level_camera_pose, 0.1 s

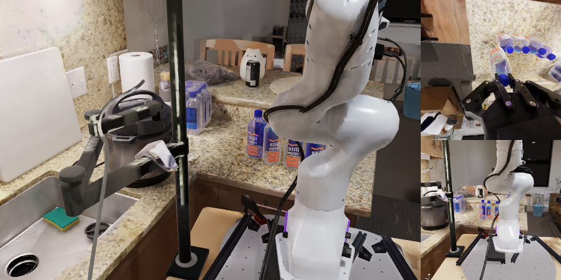R 423 344 1147, 8 94 32, -94 -4 34, 29. Camera 823, 0 43 90, 100 0 0
R606586537508594532406496534029

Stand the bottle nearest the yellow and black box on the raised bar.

R608586538511596527406500535000
